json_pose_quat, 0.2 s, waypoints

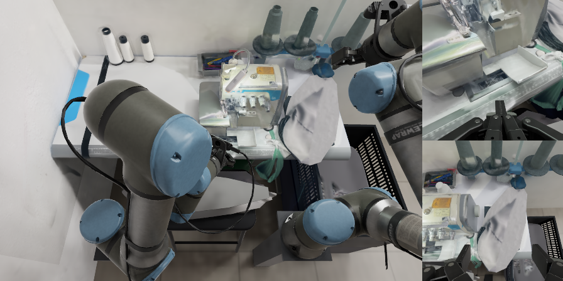R 378 -368 404, 47 -2 -88, -2 -100 1, 87. L 290 -37 54, 65 -33 -68, -46 -89 0, 0. Camera -160 32 919, 50 -2 -87, 0 -100 2
{"right": {"position": [0.378, -0.368, 0.404], "rotation": [0.007, 0.971, -0.009, 0.240], "gripper": 0.087}, "left": {"position": [0.290, -0.037, 0.054], "rotation": [0.093, 0.891, -0.217, 0.389], "gripper": 0.000}}

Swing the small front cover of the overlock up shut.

{"left": {"position": [0.269, -0.104, 0.048], "rotation": [0.044, 0.903, -0.102, 0.415]}}
